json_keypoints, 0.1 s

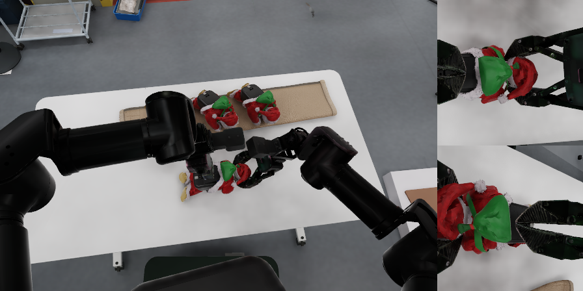R 433 -80 59, -12 63 -77, 98 20 1, 48. L 426 -1 115, -1 -22 -98, -99 -10 3, 0. Camera 152 -10 922, 41 -2 -91, -1 -100 1
{"right": {"points": [447.4, -156.1, 150.7, 399.4, -87.1, 58.7, 465.8, -73.5, 59.2]}, "left": {"points": [426.5, 25.5, 231.8, 415.8, -1.8, 115.0, 435.7, 0.2, 114.5]}}

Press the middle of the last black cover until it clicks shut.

{"right": {"points": [447.2, -156.1, 150.3, 420.9, -82.6, 58.4, 444.2, -77.9, 58.6]}, "left": {"points": [425.2, 24.8, 220.9, 413.9, -2.3, 104.2, 433.8, -0.2, 103.5]}}
